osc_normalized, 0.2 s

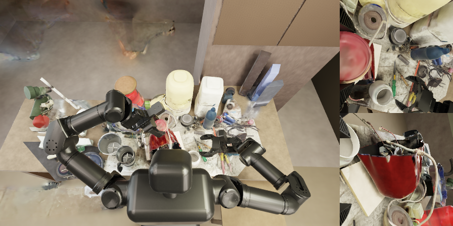R 292 -170 128, 11 91 -40, 96 -19 -18, 94. L 330 48 328, 21 -48 -85, -92 -39 -1, 77. Camera -88 2 1229, 49 0 -87, -1 -100 0

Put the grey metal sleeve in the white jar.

[0.114, 0.027, -0.050, -0.156, 0.071, 0.039, -1.00, 0.000, 0.000, 0.000, 0.000, 0.000, 0.000, -0.26]
